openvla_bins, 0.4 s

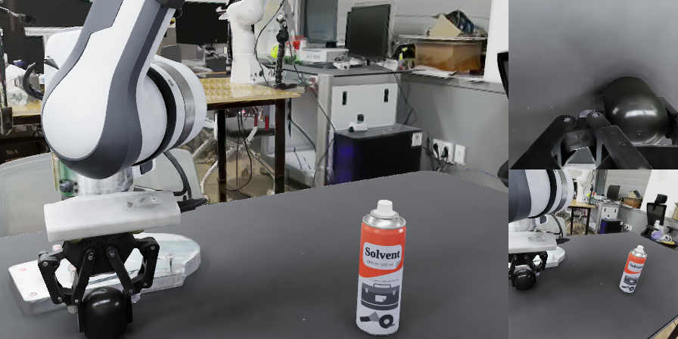R -184 183 682, 0 97 26, -93 10 -37, 52. Camera 375, 0 -96 -26

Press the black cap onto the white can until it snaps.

165 80 117 128 128 128 34
